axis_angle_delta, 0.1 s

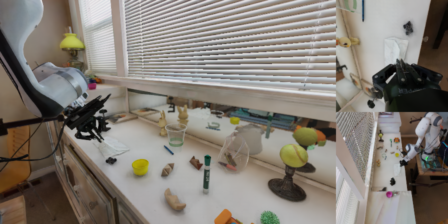R 412 260 61, 47 2 -88, -88 -5 -47, 9. Camera 200 -439 366, 63 73 -27, 75 -66 -2

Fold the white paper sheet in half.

position: -0.2 0.1 -0.1; rotation: 0.79 0.27 0.55 0.6; gripper: 0.0
